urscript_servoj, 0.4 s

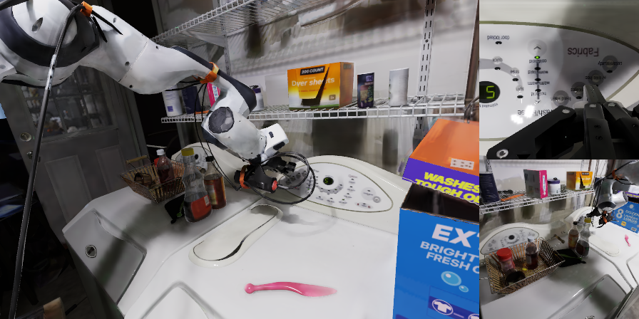R joints 18 34 -15 -99 114 174 -107, 771 -3 127, 75 8 -66, -10 99 0, 0. Camera 198 -479 417, 60 75 -29, 75 -65 -12
servoj([0.3125, 0.6021, -0.2567, -1.7328, 1.9832, 3.0422, -1.8655])
rq_move(255)

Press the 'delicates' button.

servoj([0.2904, 0.6764, -0.2393, -1.6509, 1.9229, 3.0424, -1.8006])
rq_move(254)
